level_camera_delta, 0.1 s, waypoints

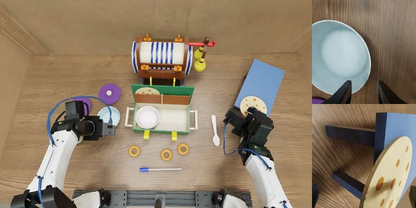R 382 744 196, 37 64 67, 30 -77 56, 92. L -278 773 157, 16 96 21, -1 22 -98, 27. Camera 869, -3 94 33, 100 3 0

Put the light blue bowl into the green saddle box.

R501498500500501501499 L500499500499500499499
